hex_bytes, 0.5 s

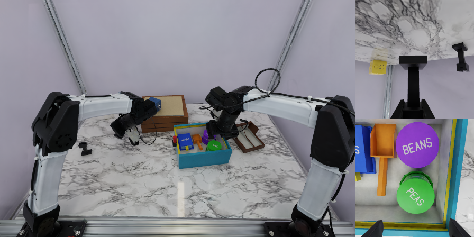R 177 525 498, -6 97 22, 99 3 15, 70. L -269 534 564, -64 66 40, -51 3 -86, 20. Camera 658, 1 64 76, 100 -1 0

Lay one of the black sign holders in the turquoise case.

80080080080080080045C98A86C585947818902DBA
